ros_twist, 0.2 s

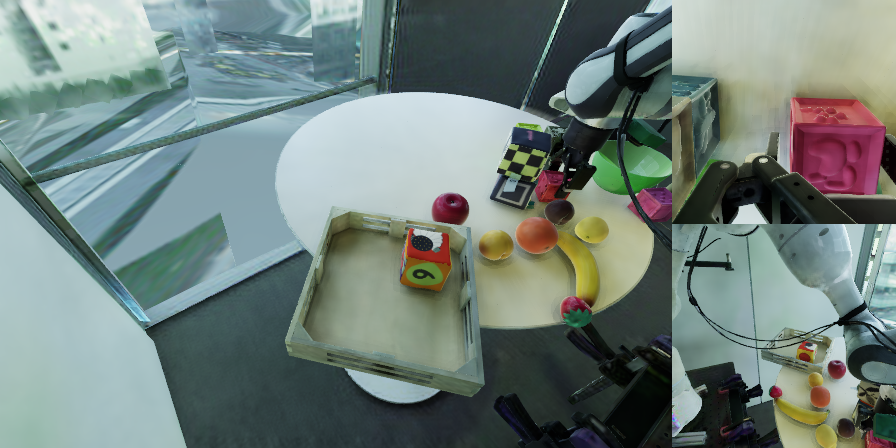R 532 -308 33, 0 1 -100, -76 65 0, 72. Camera 315 448 518, 58 -38 -72, -55 -84 0

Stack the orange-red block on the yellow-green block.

twist: {linear: {x: 0.008, y: -0.003, z: -0.001}, angular: {x: 0.00, y: 0.00, z: 0.00}}
gripper: {position: 0.031}
